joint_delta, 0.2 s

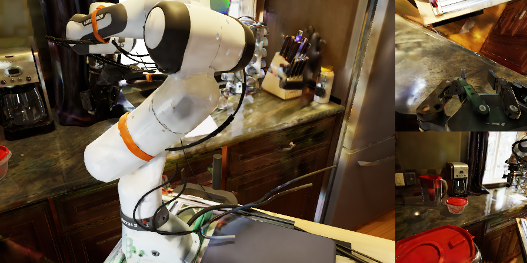R joints -18 -47 -27 -156 -9 111 -18, 197 240 209, -17 8 -98, -95 26 19, 45. Camera -615 -390 708, 82 30 -49, 34 -94 0

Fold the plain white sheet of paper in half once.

R479545464538467506480499
